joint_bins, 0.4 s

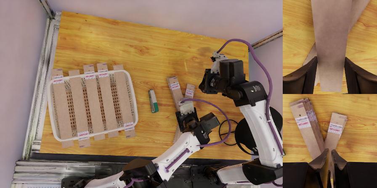R joints 13 113 108 -62 6 13, 428 -215 165, 39 -1 -92, -1 -100 1, 4. L joints -62 141 124 -53 -11 -76, 264 -184 47, 32 -22 -92, 24 -92 30, 43. Camera 302 198 827, 13 -19 -97, -2 -98 19

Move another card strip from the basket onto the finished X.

127 128 128 128 128 127 13 128 128 129 128 129 128 171
